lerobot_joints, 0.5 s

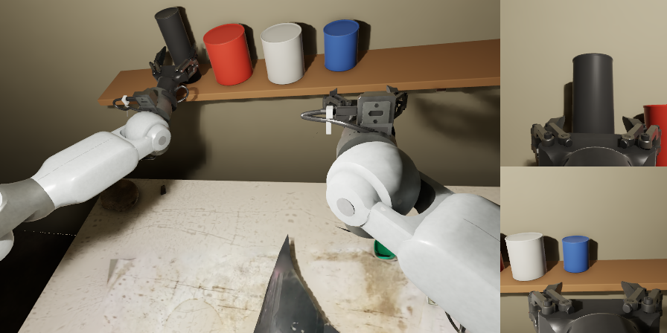R joints 47 28 -66 110 112 -16 51, 688 -249 515, 97 0 -26, 0 -100 0, 89. L joints -37 -66 87 -50 -102 -25 -26, 918 211 522, 97 0 25, 0 -100 0, 89. Camera 157 -210 894, 64 27 -72, 18 -96 -20
{"right_j1.pos": 47.0, "right_j2.pos": 27.6, "right_j3.pos": -66.3, "right_j4.pos": 110.0, "right_j5.pos": 112.3, "right_j6.pos": -15.7, "right_j7.pos": 51.3, "right_grip.pos": 100, "left_j1.pos": -37.4, "left_j2.pos": -66.5, "left_j3.pos": 87.1, "left_j4.pos": -49.8, "left_j5.pos": -102.4, "left_j6.pos": -24.8, "left_j7.pos": -25.6, "left_grip.pos": 99}

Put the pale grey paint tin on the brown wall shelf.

{"right_j1.pos": 47.0, "right_j2.pos": 27.6, "right_j3.pos": -66.3, "right_j4.pos": 110.0, "right_j5.pos": 112.3, "right_j6.pos": -15.7, "right_j7.pos": 51.3, "right_grip.pos": 100, "left_j1.pos": -42.7, "left_j2.pos": -58.2, "left_j3.pos": 89.6, "left_j4.pos": -68.1, "left_j5.pos": -98.3, "left_j6.pos": -26.4, "left_j7.pos": -35.2, "left_grip.pos": 100}
